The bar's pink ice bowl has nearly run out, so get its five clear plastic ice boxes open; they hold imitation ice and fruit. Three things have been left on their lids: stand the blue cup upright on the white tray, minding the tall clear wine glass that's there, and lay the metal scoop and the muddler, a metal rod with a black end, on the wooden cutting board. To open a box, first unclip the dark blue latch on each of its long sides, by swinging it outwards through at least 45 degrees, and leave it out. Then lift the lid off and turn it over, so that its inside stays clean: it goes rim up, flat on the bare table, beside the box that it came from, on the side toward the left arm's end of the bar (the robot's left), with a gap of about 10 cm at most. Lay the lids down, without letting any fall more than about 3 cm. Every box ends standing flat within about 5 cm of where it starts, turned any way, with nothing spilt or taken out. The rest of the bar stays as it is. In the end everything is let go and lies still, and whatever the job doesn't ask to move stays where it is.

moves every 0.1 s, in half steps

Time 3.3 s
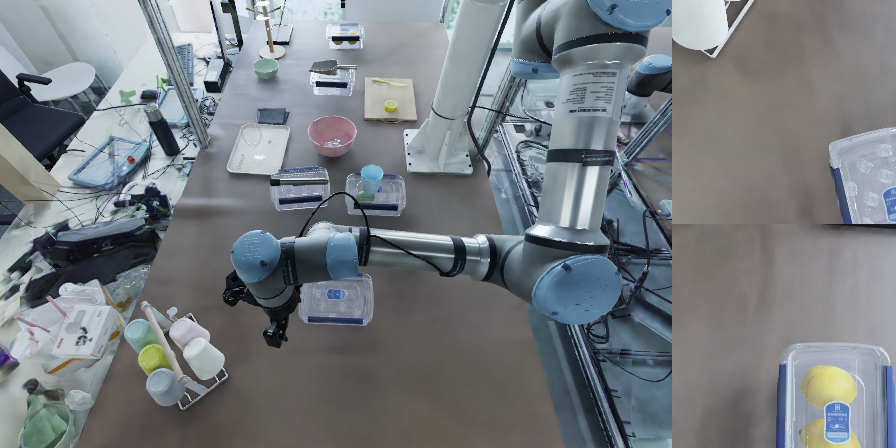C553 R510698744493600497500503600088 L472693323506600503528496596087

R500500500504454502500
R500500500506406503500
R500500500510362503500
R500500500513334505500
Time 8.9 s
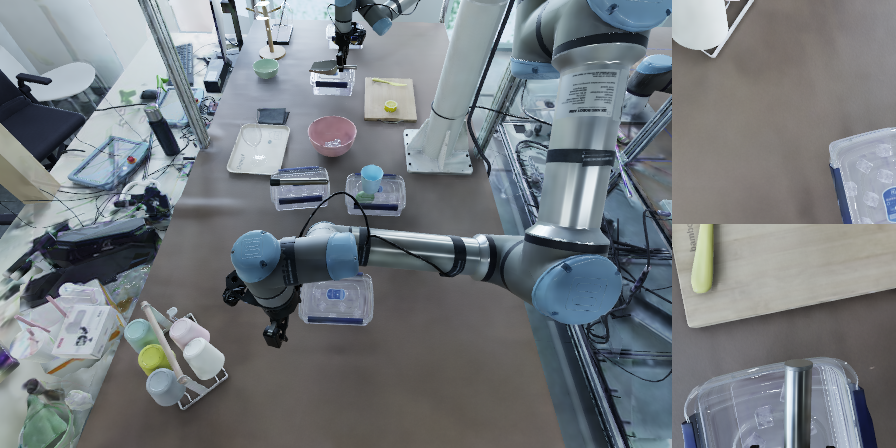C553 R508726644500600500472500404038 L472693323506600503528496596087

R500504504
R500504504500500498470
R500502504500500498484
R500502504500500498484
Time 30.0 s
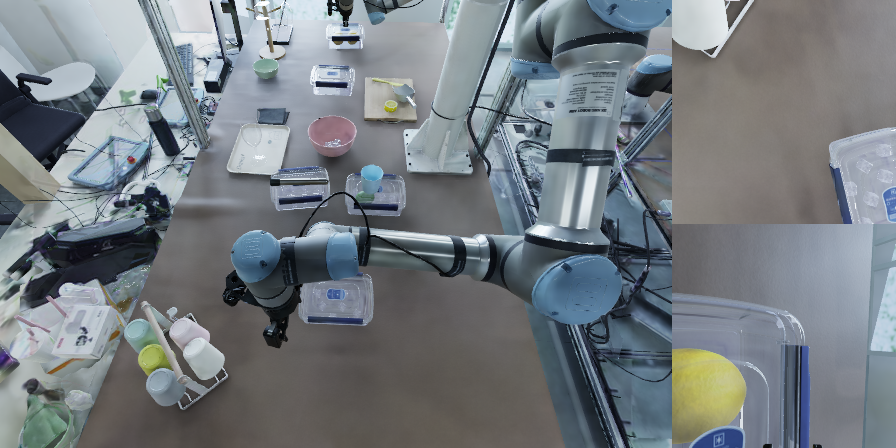C553 R515730772500579561500439579029 L472693323506600503528496596087

hold
hold
hold
hold
R500502500
R500504500
R500504500
R500504500
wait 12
R502504498
R502506498
R502506498
R502506498
R502506498
R502506498
R502506500
R502506500
R502506498
R502506498
R502506498
R502506500
R500506500
R500506500
R502506500
R502498498
R502490498
R501488508
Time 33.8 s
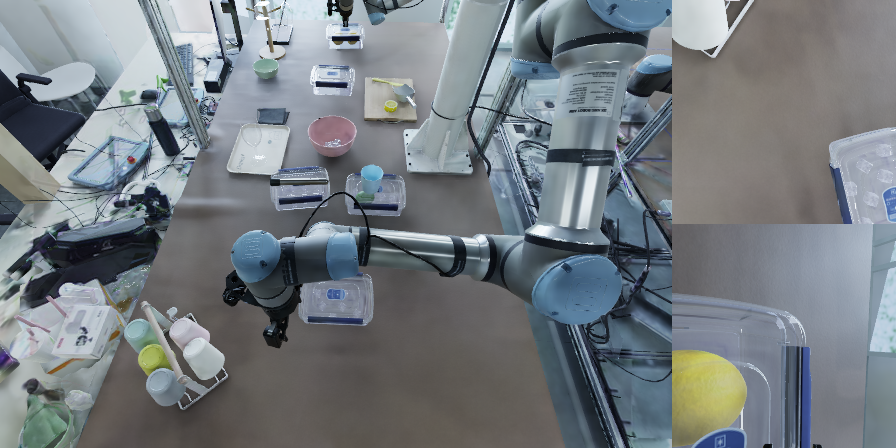C553 R515730772500579561500439579029 L472693323506600503528496596087

R502484518
R499484532
R500488540
R501492546
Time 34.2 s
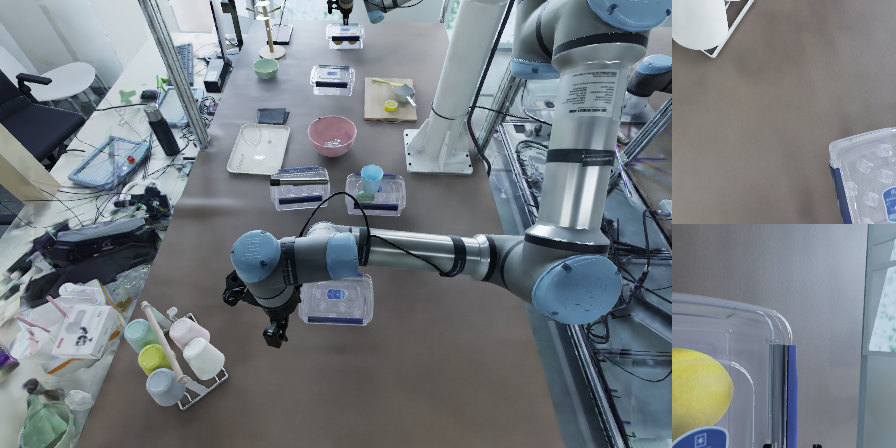C553 R515729775500579561500439579029 L472693323506600503528496596087

R499494546
R499498544
R498502540
R499508532
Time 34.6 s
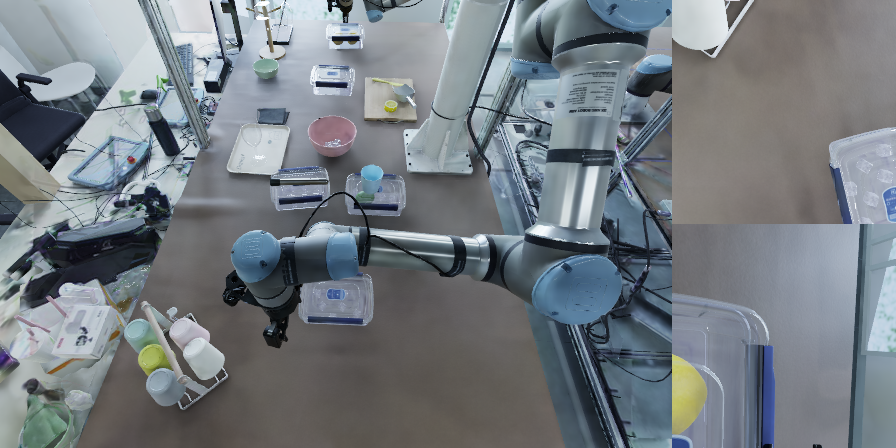C553 R515728779500579561500439579029 L472693323506600503528496596087

R499512526
R499512524
R498512522
R499512524
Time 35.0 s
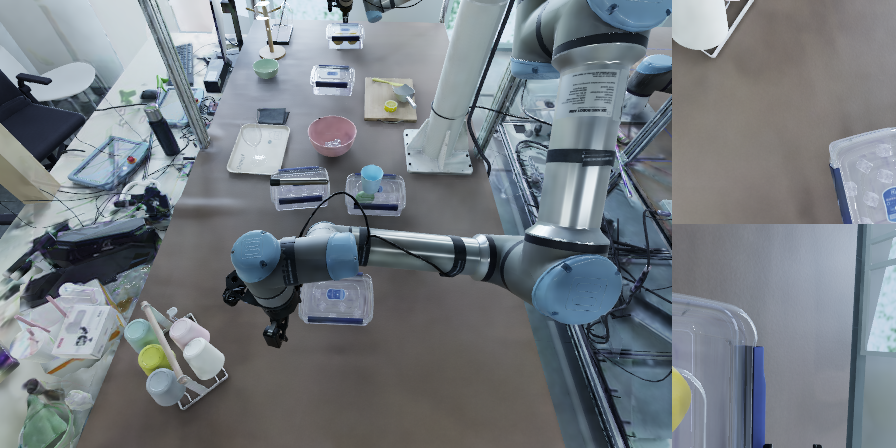C553 R515730783500579561500439579029 L472693323506600503528496596087

R499512524
R501516524
R501518524
R500522522
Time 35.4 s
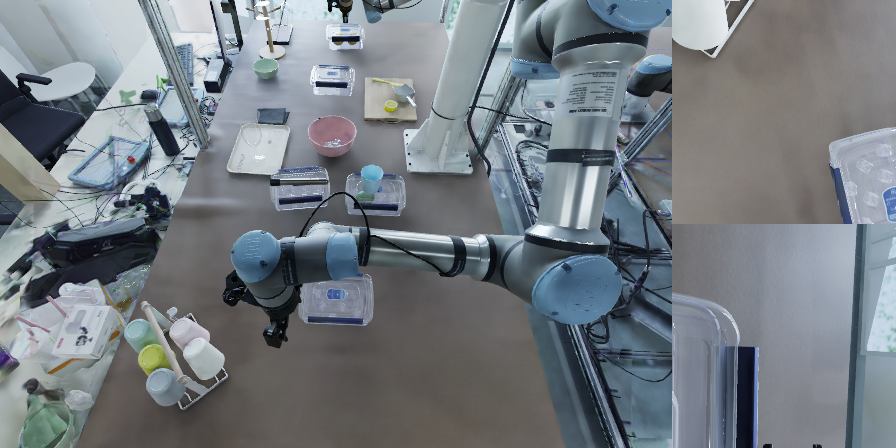C553 R515731786500579561500439579029 L472693323506600503528496596087

R498522522
R498522518
R500522514
R499510508
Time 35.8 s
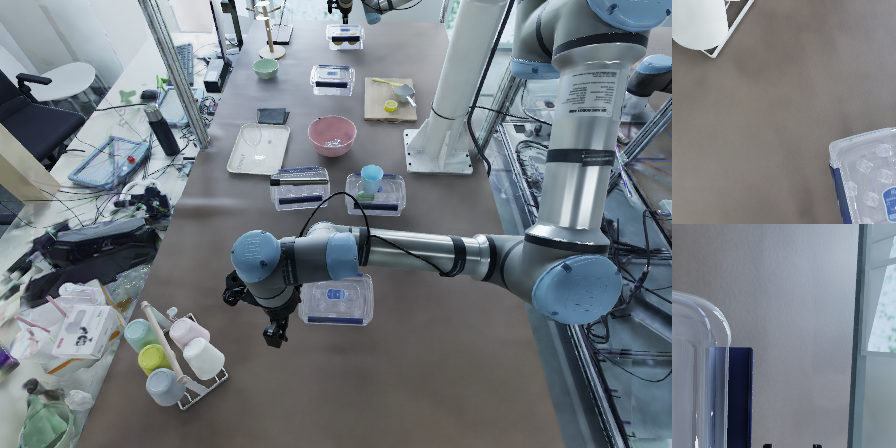C553 R515734788500579561500439579029 L472693323506600503528496596087

R500498502
R500482496
R499470492
R499460490
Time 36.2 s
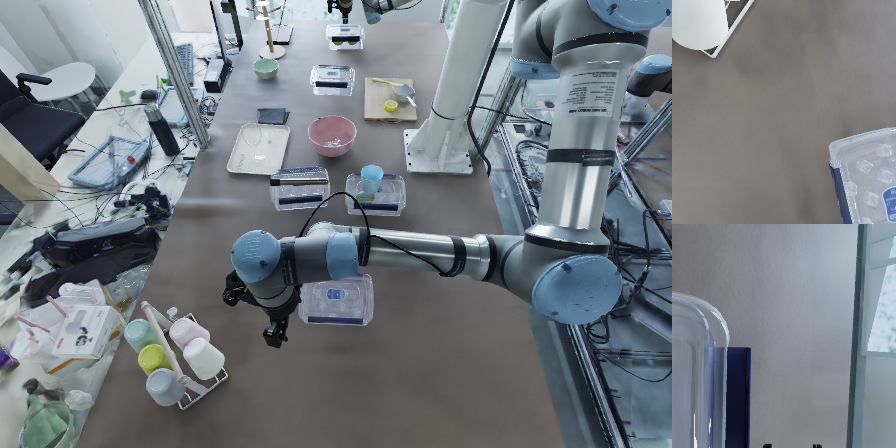C553 R515734788500579561500439579029 L472693323506600503528496596087

R499464492
R500468482
R499472474
R500480466
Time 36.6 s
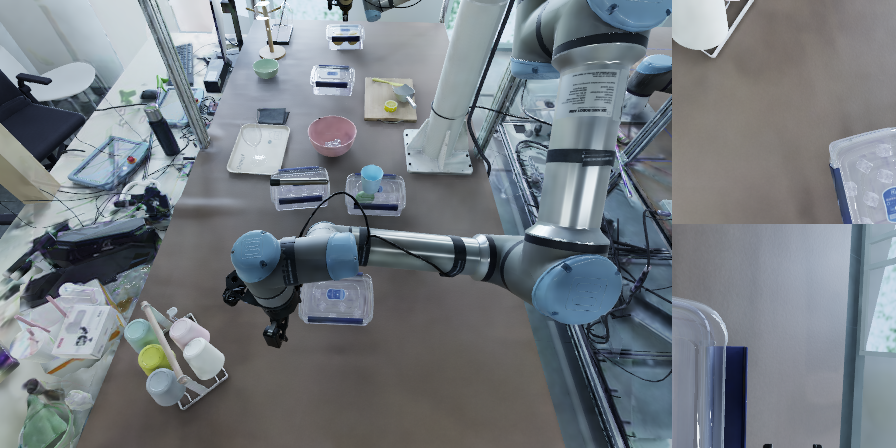C553 R515729786500579561500439579029 L472693323506600503528496596087

R500488460
R501494456
R501498454
R501498454
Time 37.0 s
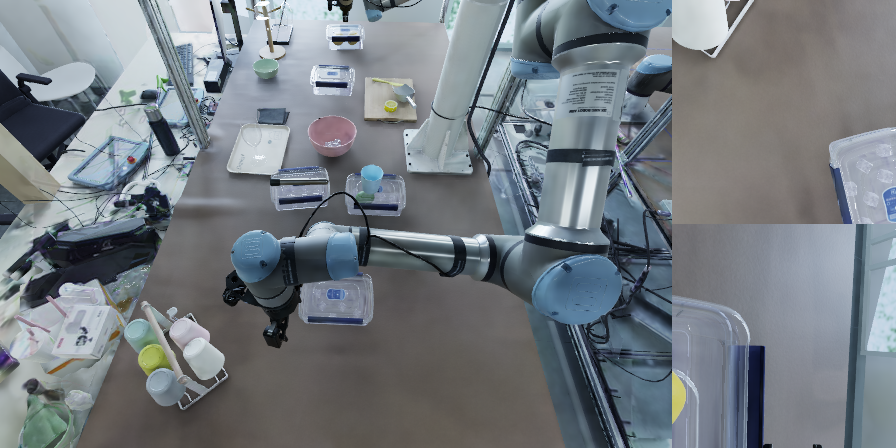C553 R515728782500579561500439579029 L472693323506600503528496596087

R499500454
R499500454
R499500454
R499500454
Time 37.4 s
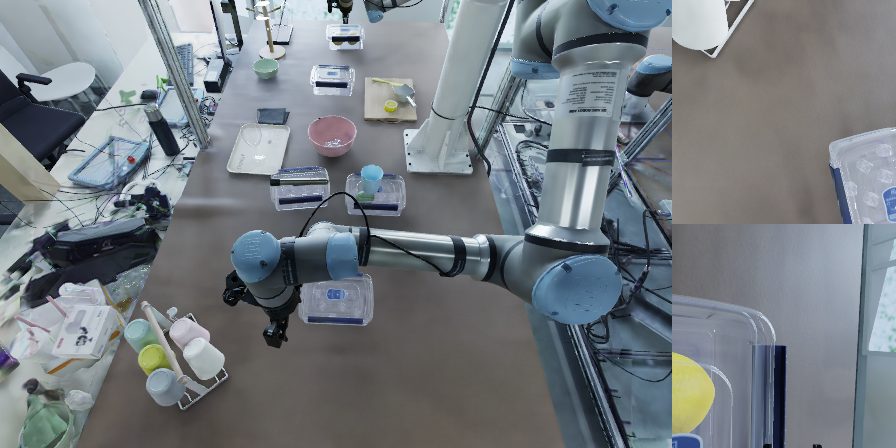C553 R515728776500579561500439579029 L472693323506600503528496596087

R501500454
R501500454
R501500452
R499500452
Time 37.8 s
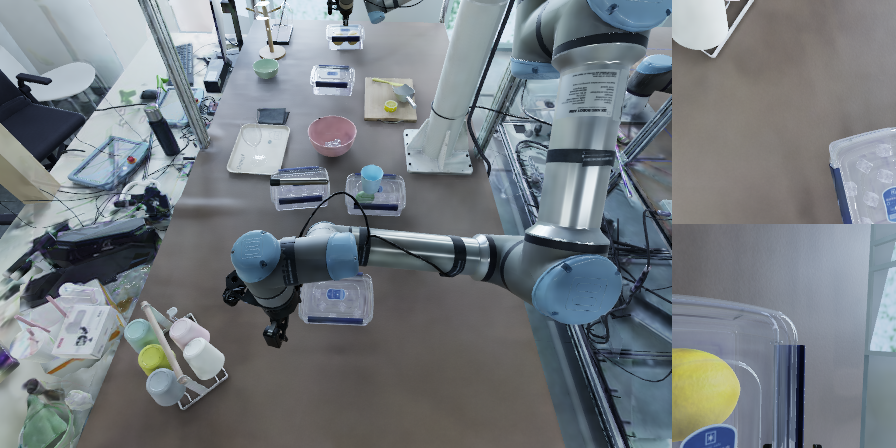C553 R515728770500579561500439579029 L472693323506600503528496596087

R499500452
R499500454
R501500454
R501500454
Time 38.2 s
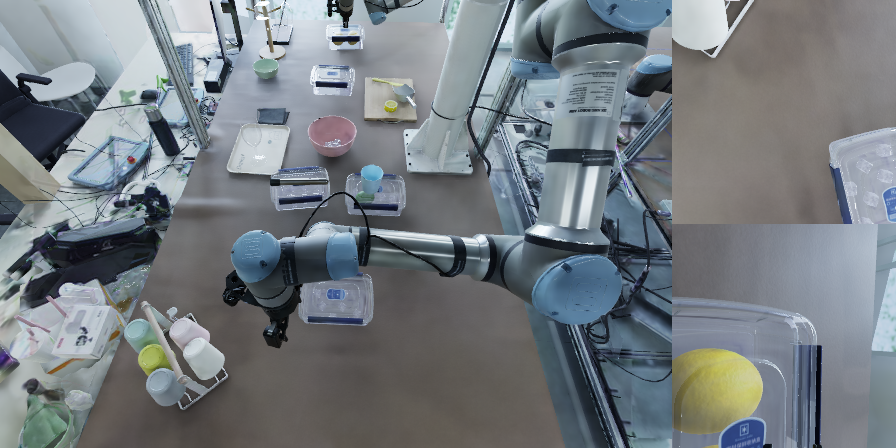C553 R515729765500579561500439579029 L472693323506600503528496596087

R501500454
R501500454
R499500454
R499500454
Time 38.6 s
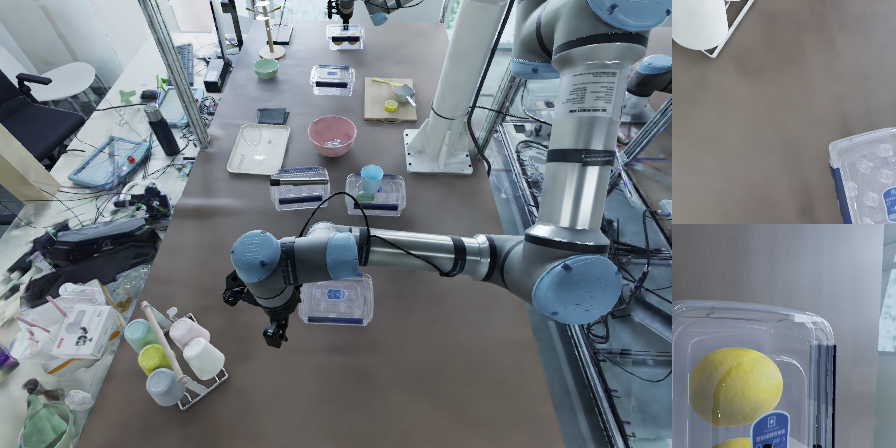C553 R515729759500579561500439579029 L472693323506600503528496596087

R499500454
R499500456
R501502456
R500502460
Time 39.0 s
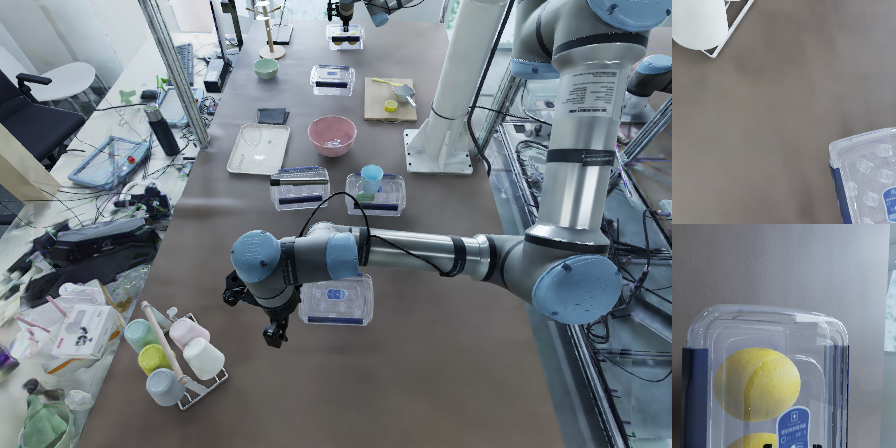C553 R514729754500579561500439579029 L472693323506600503528496596087

R500504462
R500504466
R501504470
R499502472
